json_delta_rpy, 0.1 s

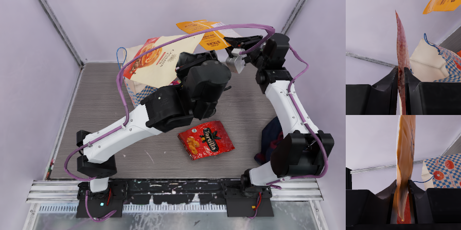R 471 -207 383, 89 44 -12, -14 1 -99, 15. L 276 -38 493, 100 -3 -6, -6 -50 -86, 8. Camera -115 -6 855, 50 1 -87, -1 -100 -1

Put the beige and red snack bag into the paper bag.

{"right": {"position": {"x": -0.1, "y": 0.3, "z": 1.0}, "rotation": {"roll": -0.1, "pitch": 0.1, "yaw": 0.1}, "grip": 0.13}, "left": {"position": {"x": 1.7, "y": -1.3, "z": -0.6}, "rotation": {"roll": -0.4, "pitch": 0.1, "yaw": -0.1}, "grip": 0.05}}
